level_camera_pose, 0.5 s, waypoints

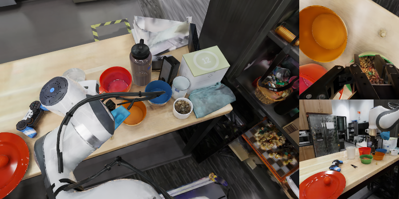R -155 677 260, 13 98 17, -67 22 -71, 31. Camera 773, 1 89 46, 100 -1 0
R461669315513598517433522429031

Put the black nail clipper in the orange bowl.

R430673313507600504416508446045
